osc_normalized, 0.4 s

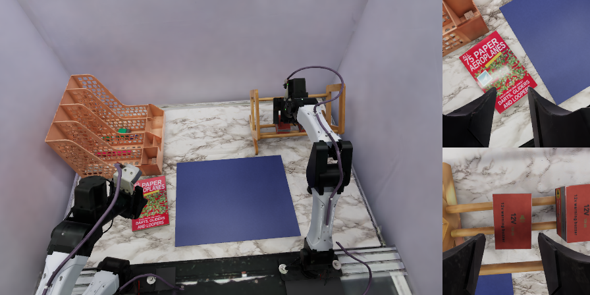R 546 -317 119, 63 -3 -78, -6 -100 -1, 71. L 205 227 201, 70 -40 -59, -49 -87 0, 42. Camera -127 -18 934, 56 -2 -83, -7 -100 -2

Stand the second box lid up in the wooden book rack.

[-0.366, -0.017, 0.276, 0.000, -0.007, 0.102, -0.64, 0.000, 0.000, 0.000, 0.000, 0.000, 0.000, 0.05]
